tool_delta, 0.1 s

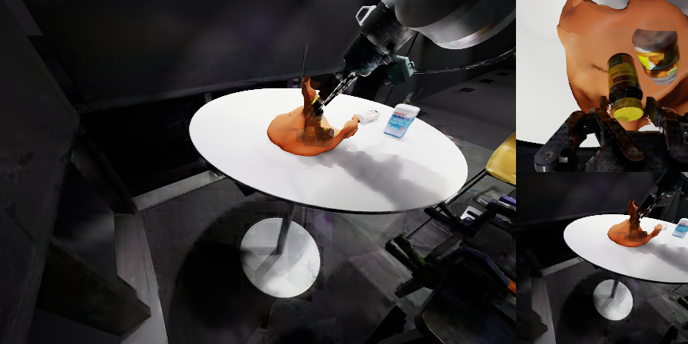R 184 156 511, -37 87 32, -65 0 -76, 56. Camera 259, 2 62 78, 100 -4 0

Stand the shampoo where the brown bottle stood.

R495499498500499500501
